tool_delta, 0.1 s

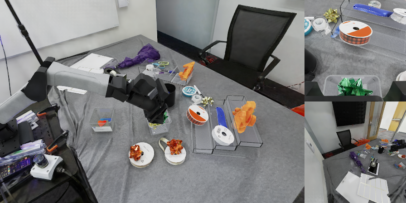R 0 561 501, 70 69 16, 22 0 -97, 41. Camera 623, -4 67 74, 100 6 0

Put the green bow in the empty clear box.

R502499499500500500515
